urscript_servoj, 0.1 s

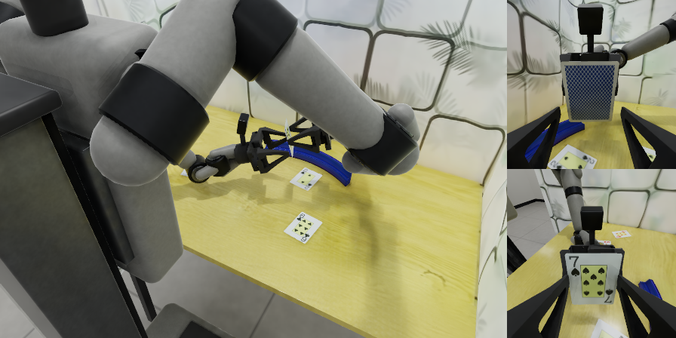R joints -32 43 -42 -68 38 -29 -93, 420 -127 173, -33 90 -30, 94 34 -1, 60. L joints -28 7 -87 -42 62 -70 -32, 414 -112 139, 33 -89 31, -94 -34 1, 79. Camera -262 -383 644, 68 37 -63, 48 -88 0
servoj([-0.5616, 0.7565, -0.7383, -1.1927, 0.6702, -0.4986, -1.6196]) # right
rq_move(85) # right
servoj([-0.4892, 0.1208, -1.5202, -0.7292, 1.0903, -1.2278, -0.5535]) # left
rq_move(31) # left

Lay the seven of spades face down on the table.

servoj([-0.5565, 0.7657, -0.7403, -1.2011, 0.6643, -0.5161, -1.6070]) # right
rq_move(104) # right
servoj([-0.5051, 0.1031, -1.5326, -0.7264, 1.0773, -1.2146, -0.5171]) # left
rq_move(28) # left
